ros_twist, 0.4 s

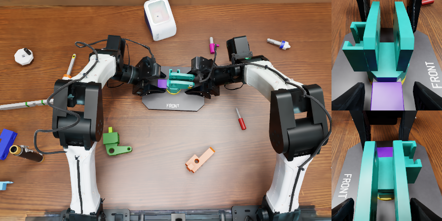R 414 -42 59, 4 85 -52, 100 -6 -3, 57. L 421 47 47, -7 -88 -46, -100 8 1, 50. Camera 49 44 896, 31 -1 -95, -2 -100 0

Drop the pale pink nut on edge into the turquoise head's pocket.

right_twist: {linear: {x: -0.006, y: -0.064, z: 0.028}, angular: {x: -0.03, y: 0.03, z: 0.00}}
right_gripper: {position: 0.058}
left_twist: {linear: {x: -0.011, y: 0.052, z: 0.046}, angular: {x: 0.10, y: -0.14, z: 0.00}}
left_gripper: {position: 0.050}
